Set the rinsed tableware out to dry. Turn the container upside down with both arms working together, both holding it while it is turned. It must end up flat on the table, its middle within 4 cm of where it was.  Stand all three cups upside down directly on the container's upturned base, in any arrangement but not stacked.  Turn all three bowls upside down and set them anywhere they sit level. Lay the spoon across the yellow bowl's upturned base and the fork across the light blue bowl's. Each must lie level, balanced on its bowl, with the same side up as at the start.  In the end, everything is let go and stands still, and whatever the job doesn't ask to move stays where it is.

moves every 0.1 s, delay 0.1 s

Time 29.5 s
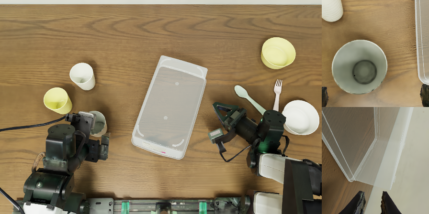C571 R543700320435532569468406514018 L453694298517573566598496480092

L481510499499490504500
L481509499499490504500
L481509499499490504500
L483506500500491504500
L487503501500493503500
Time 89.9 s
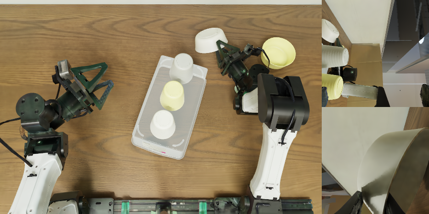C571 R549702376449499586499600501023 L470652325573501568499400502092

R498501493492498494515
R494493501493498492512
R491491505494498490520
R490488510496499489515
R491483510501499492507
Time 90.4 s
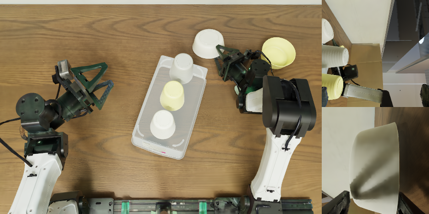C571 R549711375448521583506598479049 L470652325573501568499400502092

R490481511501499491514
R492485511498499490514
R493482510500500491507
R493481510501500491506
R493485508499500491506
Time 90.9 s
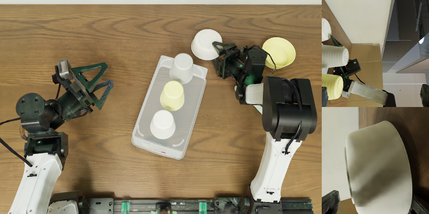C571 R547713377449534579515594468067 L470652325573501568499400502092

R494487508497500491500
R495488506499500492500
R496491504499500492500
R497494502497500492500
R497494502498500493500
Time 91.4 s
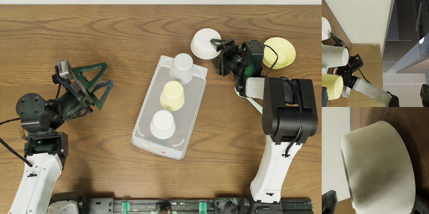C571 R546714378451544575522590461071 L470652325573501568499400502092

R497493501500501494500
R498493501502501496500
R498493501502501496500
R498493500501501497500
R498493500501501497500
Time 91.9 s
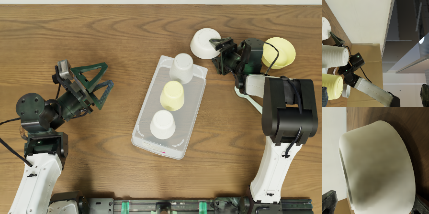C571 R546714378452547574525588460071 L470652325573501568499400502092

R498493500
R498493500
R499493500
R499494500
R498495499
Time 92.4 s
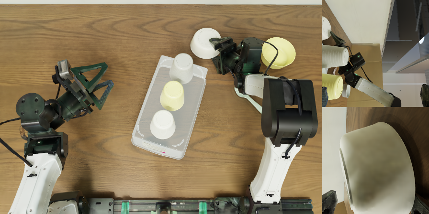C571 R546713379454549574527587459071 L470652325573501568499400502092

R498498499
R498500499
R498501498
R499501499
R499501499
hold
hold
R499501499
R499501499
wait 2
R507500487495500497500
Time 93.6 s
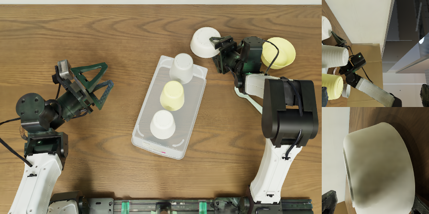C571 R546712379454548575527588460071 L470652325573501568499400502092

R515499475490500494500
R520492473489500491500
R522485480491500489500
R524480489493503489495
R523475497495505490495
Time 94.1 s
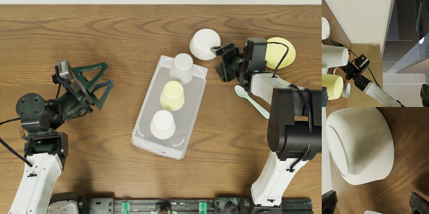C571 R548712366455565561533576444071 L470652325573501568499400502092

R531465504495508490490
R540458506494510490490
R551464508494512490490
R557473509494512490490
R554484508494510490490
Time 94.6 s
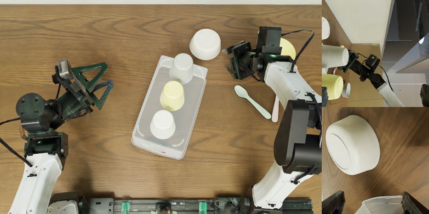C571 R557702361465578551534562429054 L470652325573501568499400502092

R554490506493509490490
R554494505491509490490
R553500505490509490492
R554507504489509490500
R556510502487509490500
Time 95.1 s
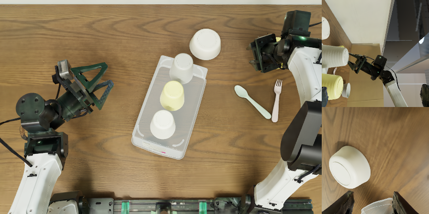C571 R574694360476587543531549419038 L470652325573501568499400502092

R554510501487509491500
R556508502488509490500
R557508501487509490500
R555509501487508490500
R554514501487508490500
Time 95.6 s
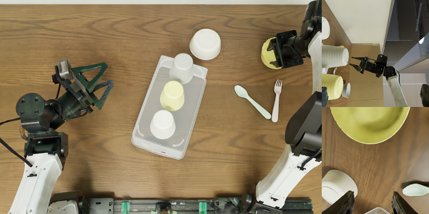C571 R592692358487595528525530408037 L470652325573501568499400502092

R549518500488507491500
R545520500489507492500
R540519499490506493500
R532522500493505494500
R525524501495504495500
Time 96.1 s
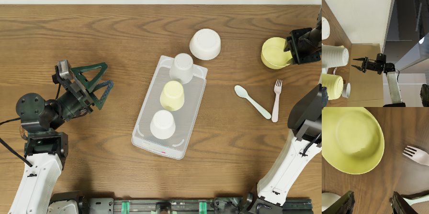C571 R604693358494598518521519404037 L470652325573501568499400502092

R519526500495503496500
R518527501496502497500
R518528501496502497500
R517529498495503497500
R517532497494503498500
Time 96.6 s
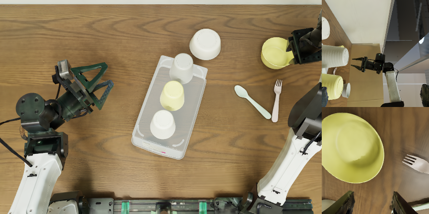C571 R605695359496598519521519404037 L470652325573501568499400502092

R516532495493503498500
R515530495493503498500
R514527495494503498500
R514525495494503498500
R513525495494503499500
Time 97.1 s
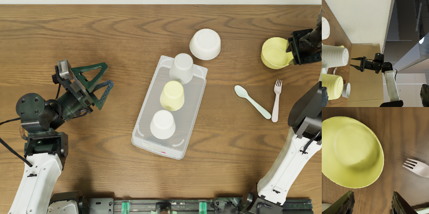C571 R606697359497598518521518404037 L470652325573501568499400502092

R513524495494503499500
R511520495495502499500
R508510497498501498500
R504502500
hold
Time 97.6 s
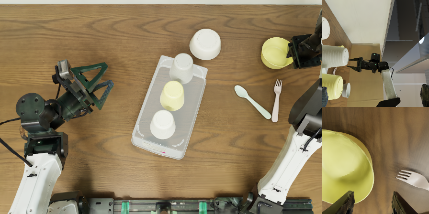C571 R609703358498599513519513403037 L470652325573501568499400502092

R499498500
R499498500
R499498500
R499498500
R499497501
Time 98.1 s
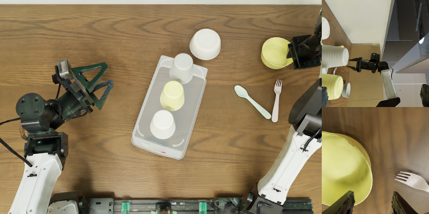C571 R610704357498599513519513403037 L470652325573501568499400502092

R499496501
R499496501
R499496501
R498504503
R496513504
R495522504
R494528503
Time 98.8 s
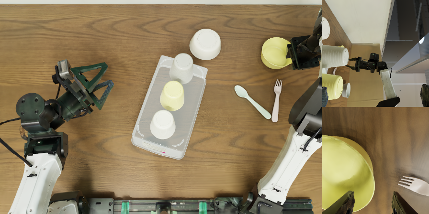C571 R610706359499599514519514403037 L470652325573501568499400502092

R493528503
R492529502497501502500
R492527501497501502500
R492526501497501502500
R492523499496501502495
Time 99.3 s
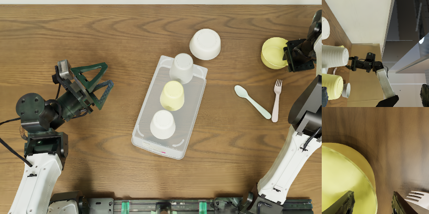C571 R610712360500599517520516403037 L470652325573501568499400502092

R492520498496501502495
R492517499496501502490
R493516499497501502490
R493515499497501502493
R493515499497501502500
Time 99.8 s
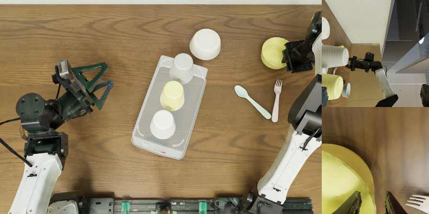C571 R610714360500599516520516403024 L470652325573501568499400502092

R493513498497501502500
R495508499
R498503500
R500500500500500500495
R500499500500500500495
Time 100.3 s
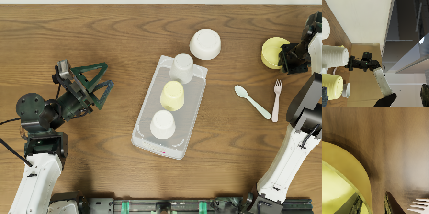C571 R608718360498599513519513403022 L470652325573501568499400502092

R500499500500500500490
R500499500500500500491
R500499501500500500493
R500499500500500500495
R500499500500500500495
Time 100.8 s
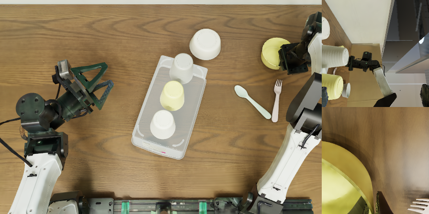C571 R608718360498599513519513403006 L470652325573501568499400502092

R500499501500500500495
hold
hold
R501501500500500499505
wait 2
R502491500499498498500
R504481500499497496500
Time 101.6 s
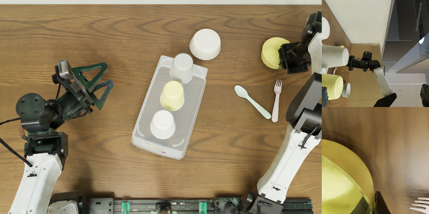C571 R608717360498599514519514403005 L470652325573501568499400502092

R507475504501493491500
R510473509503488486500
R512470512504484482500
R515465514504481480500
R519462515505480478500
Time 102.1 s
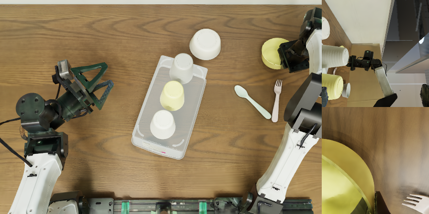C571 R609715360507599510529507404005 L470652325573501568499400502092

R522459518506479477500
R524458518506479476500
R524456518506479476500
R524455518506479476500
R524455516505479476500
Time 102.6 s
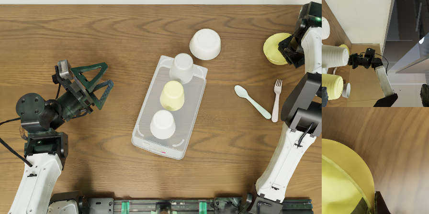C571 R617711366529594516553498415005 L470652325573501568499400502092

R524456512504479476500
R523459510503479476500
R523460507502479476500
R524460506501479476500
R525460504501479476500
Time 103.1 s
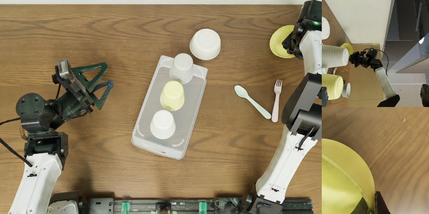C571 R624708371546584528569486429005 L470652325573501568499400502092

R527460502501480476500
R527461500500480476500
R531461497500481476500
R533462494499482476500
R532463492498483476500
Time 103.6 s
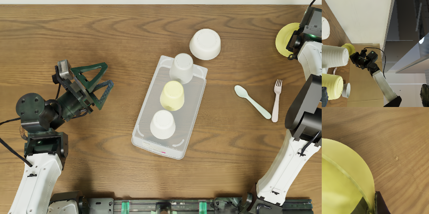C571 R632704375557570544579468448005 L470652325573501568499400502092

R531464492495487475500
R530464491492490474500
R530464490490495473500
R531465487488498473500
R531468483488500473500
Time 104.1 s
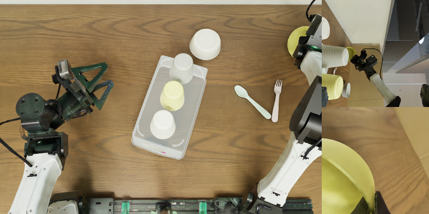C571 R642700374567556548574443463005 L470652325573501568499400502092

R531472480487502473500
R529476475485503473500
R527477474484503474500
R524480471483503474500
R522480470483503474500
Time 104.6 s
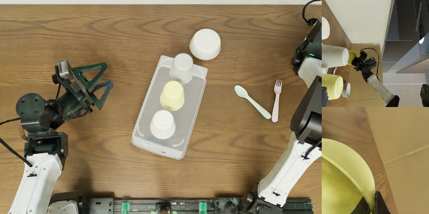C571 R650695370583537543551419472005 L470652325573501568499400502092

R518481468482504475500
R515482467482504475500
R513486467482504475500
R513492468481504475500
R512503472479504478500
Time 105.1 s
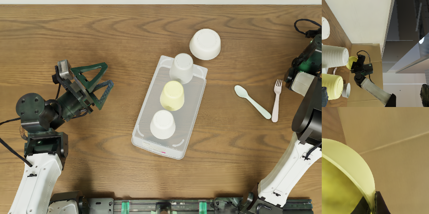C571 R654688361592512538520404480005 L470652325573501568499400502092

R511516476477505480500
R508525481479504485500
R507527486482503488500
R504521489487503493500
R501516490491502496500
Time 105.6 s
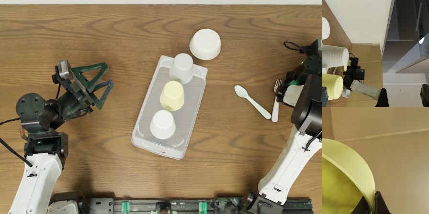C571 R655694355594496534498400495005 L470652325573501568499400502092

R496516489492502499500
R490517488492502501500
R485519485491502503514
R479520485491502504505
R475517485492501504500
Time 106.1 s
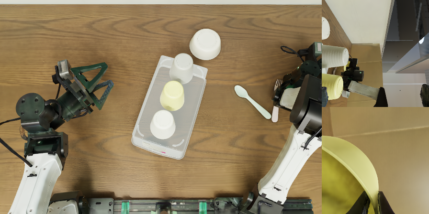C571 R653695353594494533495400496012 L470652325573501568499400502092

R472515487493500503500
R471517487493500503507
R470518486493501503506
R475516486494501504508
R481510487496501504500
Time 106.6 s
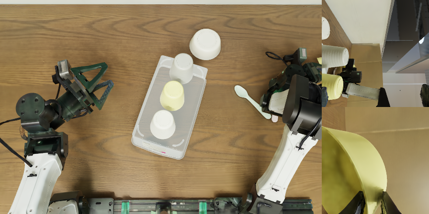C571 R641699350594499534498400501018 L470652325573501568499400502092

R488505487497502504508
R494498491499502504506
R502493495500502506515
R509485501503501507512
R514481504506501509520
